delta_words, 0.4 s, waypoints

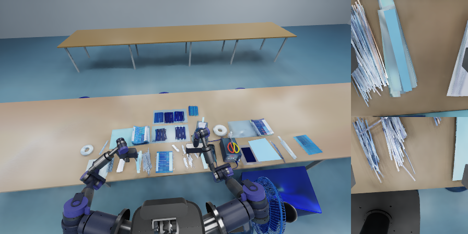R 147 1178 603, 1 100 -1, 100 -1 3, 90. L -410 1179 564, 0 100 0, -100 0 -4, 89. Camera 1320, -1 74 67, 100 2 0

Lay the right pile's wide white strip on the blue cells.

done
